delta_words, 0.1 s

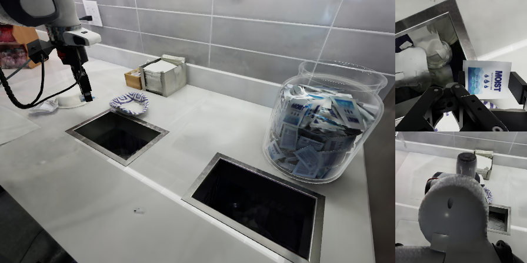R -374 311 603, -2 100 -1, -59 0 81, 57. Camera 395, 1 60 80, 100 -2 0

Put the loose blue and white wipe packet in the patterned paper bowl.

R right 36 up 10 away 24 tipaway 1 ccw 2 tipright 1 close 40
